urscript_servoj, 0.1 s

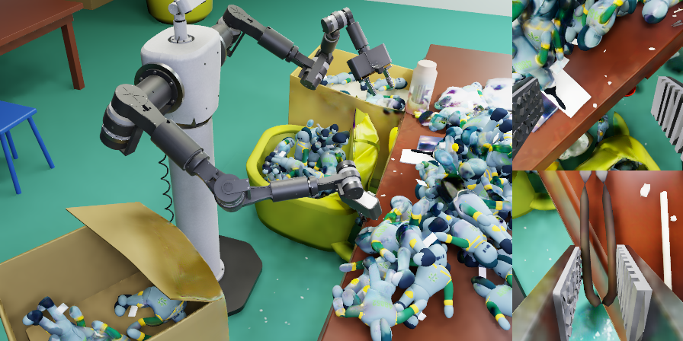R joints -27 76 40 -52 66 73 -36, 706 -151 667, 23 42 -88, 87 -48 -1, 21. L joints -149 -82 132 -103 -33 101 -8, 666 217 955, 58 -28 -77, -67 -71 -24, 66. Camera 824 -1538 1767, -28 78 -56, 94 34 0
servoj([-0.4750, 1.3310, 0.6946, -0.9106, 1.1510, 1.2787, -0.6304]) # right
rq_move(190) # right
servoj([-2.5938, -1.4365, 2.2985, -1.8056, -0.5780, 1.7705, -0.1420]) # left
rq_move(44) # left

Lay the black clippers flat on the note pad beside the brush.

servoj([-0.4467, 1.3605, 0.6812, -0.9306, 1.1163, 1.2535, -0.6777]) # right
rq_move(201) # right
